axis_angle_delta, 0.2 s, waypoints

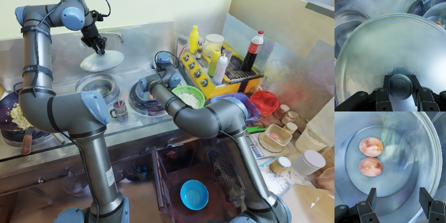R 830 50 79, 24 11 -96, -10 -99 -14, 60. L 772 366 392, 24 -4 -97, -17 -99 0, 30. Camera -72 -43 859, 67 3 -74, 5 -100 0

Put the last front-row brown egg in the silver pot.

right position: -4.2 -7.9 6.3; rotation: -0.36 0.89 -0.30 7.1
left position: 0.0 0.0 0.0; rotation: 0.41 -0.82 0.39 0.3; gripper: 0.0
